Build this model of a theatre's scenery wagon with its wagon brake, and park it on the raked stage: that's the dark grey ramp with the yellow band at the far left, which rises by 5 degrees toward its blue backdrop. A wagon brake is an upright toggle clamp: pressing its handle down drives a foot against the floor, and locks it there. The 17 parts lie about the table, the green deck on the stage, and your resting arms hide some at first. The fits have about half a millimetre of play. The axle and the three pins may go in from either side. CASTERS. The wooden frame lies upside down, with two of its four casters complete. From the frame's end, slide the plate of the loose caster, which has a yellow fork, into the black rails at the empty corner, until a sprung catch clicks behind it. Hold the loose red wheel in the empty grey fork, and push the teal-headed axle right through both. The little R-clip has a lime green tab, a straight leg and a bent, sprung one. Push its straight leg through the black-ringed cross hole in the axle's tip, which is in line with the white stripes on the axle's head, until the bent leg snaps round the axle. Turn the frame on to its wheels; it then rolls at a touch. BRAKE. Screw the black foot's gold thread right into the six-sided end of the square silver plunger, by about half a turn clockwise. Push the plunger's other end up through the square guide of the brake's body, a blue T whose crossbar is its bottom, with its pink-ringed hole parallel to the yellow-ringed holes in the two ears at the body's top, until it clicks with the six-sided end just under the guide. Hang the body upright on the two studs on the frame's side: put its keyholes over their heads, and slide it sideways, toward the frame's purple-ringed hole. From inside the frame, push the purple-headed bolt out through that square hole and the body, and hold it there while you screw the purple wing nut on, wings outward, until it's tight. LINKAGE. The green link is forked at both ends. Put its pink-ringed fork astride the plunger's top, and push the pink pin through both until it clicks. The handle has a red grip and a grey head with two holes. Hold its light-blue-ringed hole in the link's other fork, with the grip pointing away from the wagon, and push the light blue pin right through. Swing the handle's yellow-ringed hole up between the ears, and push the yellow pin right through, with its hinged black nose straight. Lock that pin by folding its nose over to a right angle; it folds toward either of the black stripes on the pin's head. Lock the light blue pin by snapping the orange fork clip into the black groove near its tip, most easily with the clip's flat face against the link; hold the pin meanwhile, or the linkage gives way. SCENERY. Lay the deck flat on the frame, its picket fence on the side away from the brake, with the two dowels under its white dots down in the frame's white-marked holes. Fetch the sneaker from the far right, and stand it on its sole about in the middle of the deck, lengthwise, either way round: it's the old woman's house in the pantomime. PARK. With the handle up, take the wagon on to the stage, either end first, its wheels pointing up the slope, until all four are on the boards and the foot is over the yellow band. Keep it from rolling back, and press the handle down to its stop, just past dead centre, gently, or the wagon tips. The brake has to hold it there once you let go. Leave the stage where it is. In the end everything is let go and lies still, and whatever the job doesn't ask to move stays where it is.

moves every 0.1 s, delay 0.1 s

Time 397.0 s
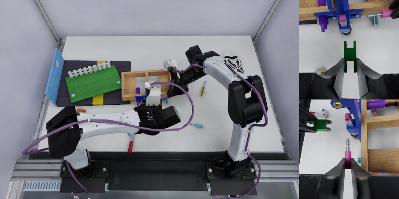C561 R522708370417550476488526596011 L504708350498562578600500503022

R492498499496502501490 L491492519509495503490
R490498499497501501490 L492492519509495502490
R489498500497501501490 L493492518509496502490
R490498500 L494493515508496503490
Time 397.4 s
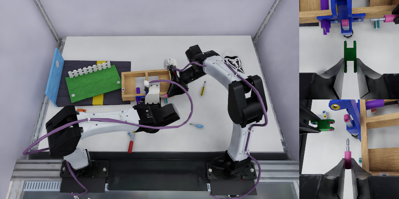C561 R522708370417550476491530595011 L503708352496562578600500505022

R490498500 L494493513508497503490
R492498501 L494494511508496503490
R493498501 L494493511508496502490
R493498501 L494493511508496502490
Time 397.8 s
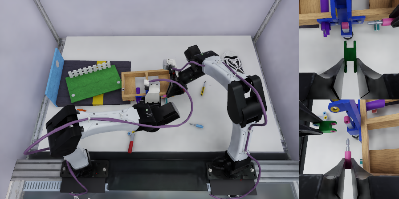C561 R521708370417550476492531595011 L503708353496562578600501504022

R493498501 L494493511508496502490
R494498500 L494493510508496502490
R496498500 L494494509507497503490
R498498500 L494495506505498502490
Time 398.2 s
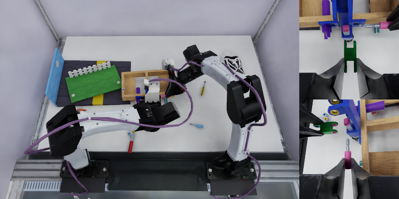C561 R520708370417550476491531595011 L502707354495559580600501506022

R499498500 L496497504503498502490
L497499502
L498500500
hold
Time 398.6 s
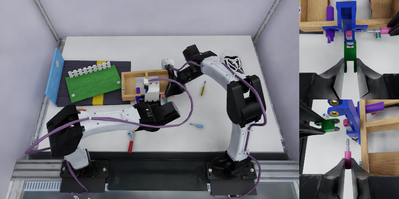C561 R519708370416549476491531595011 L501706356492556583600502508022

hold
hold
hold
hold
